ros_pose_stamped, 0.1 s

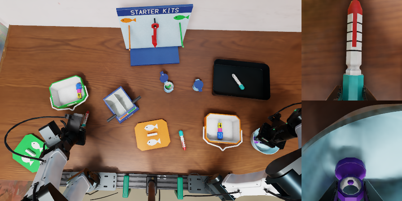R 190 -472 36, -15 11 -98, -57 -82 0, 20. L 220 330 16, 48 -7 -87, -15 -99 0, 16. Camera 145 6 874, 25 1 -97, 3 -100 0
right_pose: {position: {x: 0.1903, y: -0.4716, z: 0.0363}, orientation: {x: -0.951, y: 0.295, z: 0.090, w: 0.029}}
right_gripper: {position: 0.0204}
left_pose: {position: {x: 0.2205, y: 0.3301, z: 0.0165}, orientation: {x: 0.965, y: -0.072, z: 0.251, w: 0.019}}
left_gripper: {position: 0.0164}

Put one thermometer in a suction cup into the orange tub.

right_pose: {position: {x: 0.1923, y: -0.4734, z: 0.0467}, orientation: {x: -0.950, y: 0.299, z: 0.086, w: 0.028}}
right_gripper: {position: 0.0000}
left_pose: {position: {x: 0.2182, y: 0.3322, z: 0.0251}, orientation: {x: 0.964, y: -0.073, z: 0.254, w: 0.017}}
left_gripper: {position: 0.0000}
